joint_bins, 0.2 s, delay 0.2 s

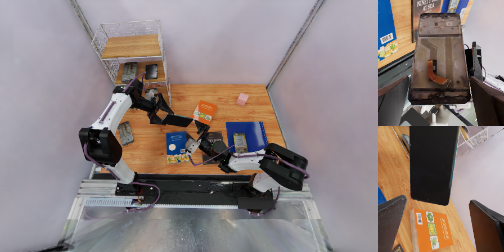R joints 59 87 24 66 11 -51, 264 11 199, 66 74 8, 43 -46 78, 83. L joints -5 98 89 -68 51 -28, 306 135 240, 7 -79 -61, 25 -58 78, 76. Camera -114 11 864, 51 2 -86, 2 -100 -1

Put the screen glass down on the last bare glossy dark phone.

93 133 137 135 66 150 255 125 115 126 138 106 127 187
